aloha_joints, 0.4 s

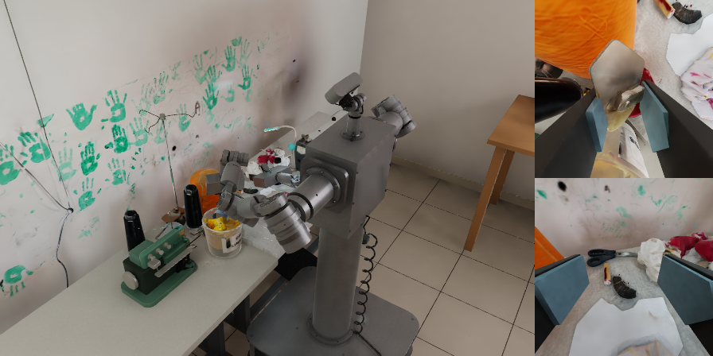R joints 133 -90 -4 72 -22 -88 -73, 526 -196 128, 90 -22 -37, -24 -97 -1, 67. L joints -139 -111 151 -52 -25 73 -22, 533 29 135, 29 -24 -93, -63 -77 1, 27. Camera -546 1206 1314, 49 -67 -56, -81 -59 0
[-2.421, -1.943, 2.642, -0.902, -0.440, 1.278, -0.383, 0.33, 2.327, -1.574, -0.074, 1.250, -0.390, -1.531, -1.278, 0.81]

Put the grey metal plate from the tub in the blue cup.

[-2.400, -1.948, 2.648, -0.878, -0.427, 1.239, -0.376, 0.18, 2.327, -1.574, -0.074, 1.250, -0.390, -1.531, -1.278, 0.82]
